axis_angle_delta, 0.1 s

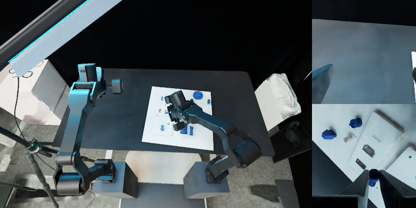R 318 -52 73, 48 34 -81, -77 -28 -58, 9. L 352 252 284, 78 0 -63, 0 -100 0, 86. Camera -134 4 867, 54 2 -84, 0 -100 -2

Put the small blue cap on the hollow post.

right position: -0.7 0.2 -0.2; rotation: -0.47 -0.53 0.71 15.5; gripper: 0.0
left position: 0.0 0.0 0.0; rotation: -0.30 -0.84 0.45 0.1
